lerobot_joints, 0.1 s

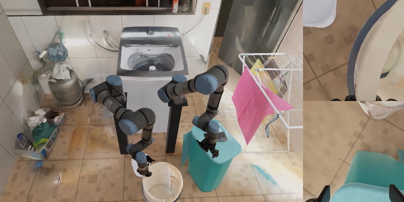R joints -226 -135 -133 5 88 101, -425 -464 664, -12 -7 -99, 84 53 -14, 87. L joints 128 -173 -102 11 93 -117, -478 26 410, -6 -10 -99, -41 -90 11, 7. Camera -1206 22 2107, 68 -3 -73, -3 -100 1
{"right_j1.pos": -226.1, "right_j2.pos": -134.7, "right_j3.pos": -132.7, "right_j4.pos": 5.5, "right_j5.pos": 88.1, "right_j6.pos": 101.5, "right_grip.pos": 100, "left_j1.pos": 128.5, "left_j2.pos": -173.1, "left_j3.pos": -102.0, "left_j4.pos": 11.2, "left_j5.pos": 92.5, "left_j6.pos": -117.2, "left_grip.pos": 8}

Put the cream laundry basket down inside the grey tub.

{"right_j1.pos": -226.1, "right_j2.pos": -134.7, "right_j3.pos": -132.7, "right_j4.pos": 5.5, "right_j5.pos": 88.1, "right_j6.pos": 101.5, "right_grip.pos": 100, "left_j1.pos": 128.4, "left_j2.pos": -172.9, "left_j3.pos": -102.3, "left_j4.pos": 11.3, "left_j5.pos": 92.5, "left_j6.pos": -117.3, "left_grip.pos": 44}
